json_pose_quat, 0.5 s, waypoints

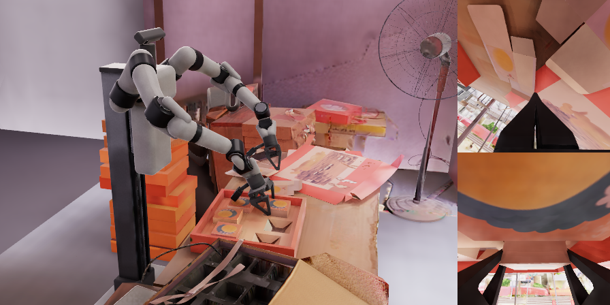R 514 -135 47, 48 5 -88, -9 100 1, 80. L 457 191 67, 38 -29 -88, -19 91 -38, 0. Camera 906 -1661 824, -32 88 -34, 94 34 0
{"right": {"position": [0.514, -0.135, 0.047], "rotation": [0.248, -0.042, 0.968, 0.017], "gripper": 0.080}, "left": {"position": [0.457, 0.191, 0.067], "rotation": [0.172, -0.132, 0.961, -0.173], "gripper": 0.000}}

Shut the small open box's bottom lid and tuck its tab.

{"right": {"position": [0.519, -0.133, 0.051], "rotation": [0.252, -0.040, 0.967, 0.016], "gripper": 0.077}, "left": {"rotation": [0.173, -0.132, 0.961, -0.173]}}
